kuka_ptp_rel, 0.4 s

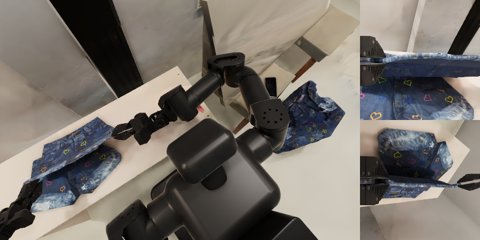R joints -68 -33 86 -131 -36 46 -3, 378 179 180, 37 78 -50, 82 -1 58, 9. L joints -27 104 -59 -68 18 -59 -18, 395 543 179, 67 -43 -61, -68 -1 -73, 9. Camera 36 84 1038, 25 -19 -95, -60 -80 0

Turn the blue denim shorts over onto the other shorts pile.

R: PTP_REL {A1 0.37, A2 0.07, A3 2.47, A4 -0.22, A5 2.05, A6 -0.80, A7 -0.03}
R: GRIP(0.0)
L: PTP_REL {A1 -0.83, A2 -0.39, A3 -3.23, A4 0.90, A5 -5.12, A6 -1.76, A7 6.71}
L: GRIP(0.0)
